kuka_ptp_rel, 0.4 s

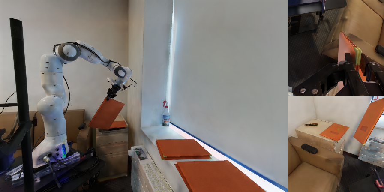R joints -39 -1 24 -113 23 83 -7, 429 -4 390, -35 50 -79, 32 86 41, 16. Camera -348 -858 546, 86 50 -11, 51 -86 3

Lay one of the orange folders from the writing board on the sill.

PTP_REL {A1 2.94, A2 -0.14, A3 2.83, A4 2.83, A5 -13.81, A6 -3.58, A7 4.90}
GRIP(0.0)
